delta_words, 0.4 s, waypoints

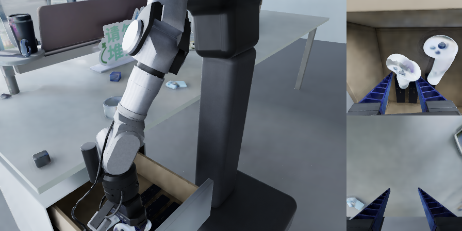R 41 382 1398, 0 100 1, 61 -1 79, 71. L -117 674 485, 5 100 -8, -77 9 64, 55. Camera 754, 0 51 86, 100 0 0

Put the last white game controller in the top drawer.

R right 0 tipaway 0 open 1 L left 1 away 1 tipaway 0 open 19
